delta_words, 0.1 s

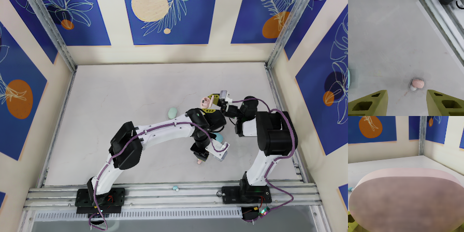R 133 796 537, -95 0 32, 32 0 95, 58. L 132 863 333, 29 94 -17, -56 2 -83, 35. Camera 961, -1 86 52, 100 1 0

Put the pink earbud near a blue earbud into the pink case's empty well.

R tipaway 0 close 41 L left 20 down 25 tipnear 3 cw 12 tipleft 7 open 1
